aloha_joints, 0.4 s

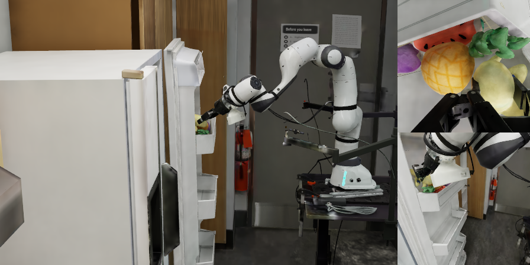R joints -22 8 39 -115 -76 144 98, 698 132 476, 73 -32 -60, 41 91 2, 43. Camera 406 2932 1142, 11 -96 -25, -99 -11 0
[-0.378, 0.139, 0.689, -2.013, -1.327, 2.513, 1.708, 0.49]

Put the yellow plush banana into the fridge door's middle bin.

[-0.393, 0.003, 0.669, -2.061, -1.188, 2.564, 1.594, 0.03]
